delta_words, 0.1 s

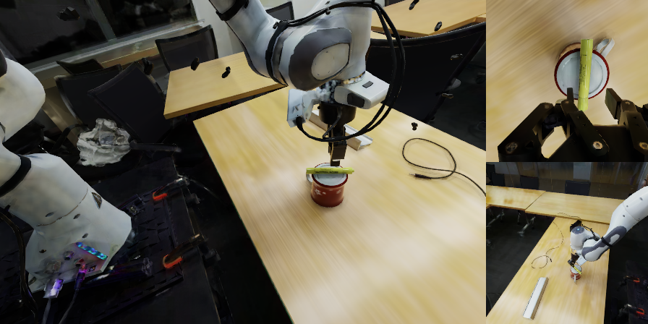R 163 404 427, 3 100 -2, 17 1 98, 46. Camera 558, -12 67 74, 99 17 0

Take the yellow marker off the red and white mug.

R left 11 up 12 tipaway 1 tipleft 1 close 1
